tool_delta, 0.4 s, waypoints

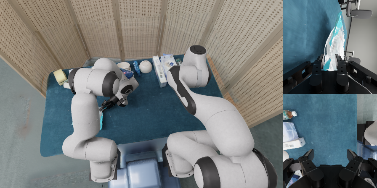R 236 856 479, -1 100 -2, 4 -2 -100, 81. L -282 1125 451, -76 43 -49, -33 -90 -27, 28. Camera 1173, 0 89 46, 100 0 0

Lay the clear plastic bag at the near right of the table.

R466485521478472522483 L512553442478513496472
